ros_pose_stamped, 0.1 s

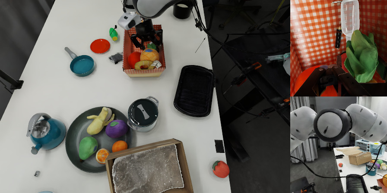R 577 -360 68, -19 25 -95, -82 49 29, 59. Camera 838 122 677, -19 -41 -89, -90 43 0
pose: {position: {x: 0.5773, y: -0.3601, z: 0.0681}, orientation: {x: 0.478, y: -0.864, z: -0.159, w: 0.020}}
gripper: {position: 0.0589}

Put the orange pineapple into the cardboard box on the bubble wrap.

pose: {position: {x: 0.5794, y: -0.3578, z: 0.0645}, orientation: {x: 0.477, y: -0.866, z: -0.151, w: 0.010}}
gripper: {position: 0.0591}
